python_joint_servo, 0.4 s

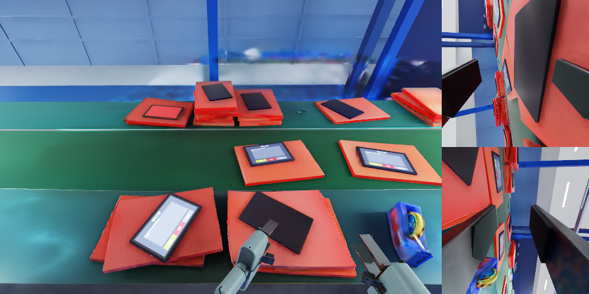R joints 64 -70 -82 -116 10 -5 -78, 395 -401 211, 99 5 -9, 9 0 100, 39. L joints -93 -103 154 -83 63 32 33, 472 -160 119, 74 -59 -33, -28 17 -94, 87. Base. Camera 117 1 807, 77 0 -64, 0 -100 -1
right.servo_j([1.118, -1.220, -1.423, -2.025, 0.169, -0.088, -1.362])
right.gripper.move(0.039)
left.servo_j([-1.624, -1.795, 2.690, -1.443, 1.105, 0.551, 0.577])
left.gripper.move(0.087)
base.move(0.000, 0.000, 0.000)

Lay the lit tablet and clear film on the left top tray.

right.gripper.move(0.038)
left.servo_j([-1.562, -1.752, 2.730, -1.605, 1.047, 0.626, 0.704])
left.gripper.move(0.088)
